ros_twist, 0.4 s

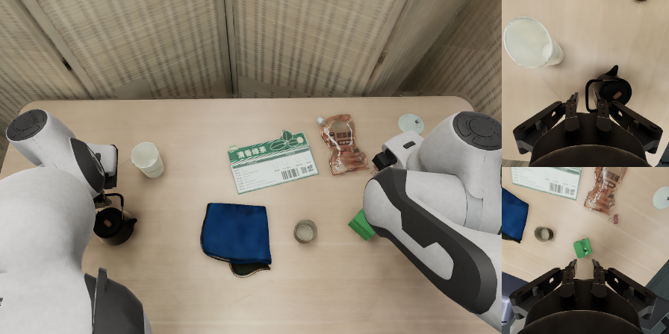R 428 -332 175, 0 0 -100, 41 -91 0, 32. L 536 333 83, -1 -1 -100, -100 -6 1, 35. Camera 213 -20 903, 41 -2 -91, -6 -100 -1

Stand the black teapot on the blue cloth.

right_twist: {linear: {x: 0.000, y: 0.000, z: 0.000}, angular: {x: 0.00, y: 0.00, z: 0.00}}
right_gripper: {position: 0.032}
left_twist: {linear: {x: 0.001, y: 0.000, z: 0.001}, angular: {x: 0.00, y: 0.00, z: 0.00}}
left_gripper: {position: 0.035}
